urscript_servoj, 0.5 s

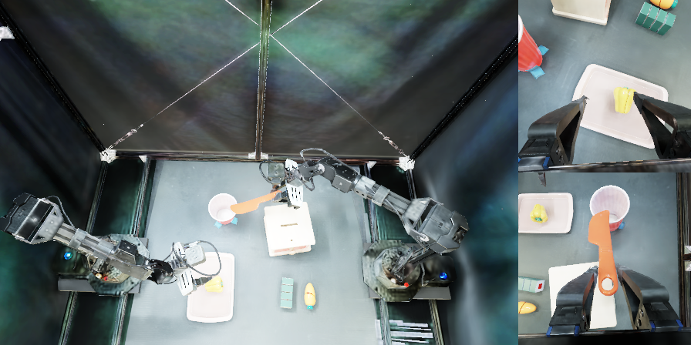R joints -37 1 11 34 53 -53, 190 -49 214, -10 61 -78, 99 7 -8, 23. L joints -19 -23 56 50 30 -82, -23 158 123, 17 -64 -75, -92 -37 10, 59. Camera -211 11 1239, 43 -1 -90, 2 -100 2
servoj([-0.6490, 0.0176, 0.1905, 0.5916, 0.9323, -0.9263]) # right
rq_move(156) # right
servoj([-0.3379, -0.4047, 0.9853, 0.8782, 0.5192, -1.4312]) # left
rq_move(3) # left

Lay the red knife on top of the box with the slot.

servoj([-0.8955, -0.0964, 0.4906, 1.0162, 1.0347, -1.5679]) # right
rq_move(205) # right
rq_move(0) # left
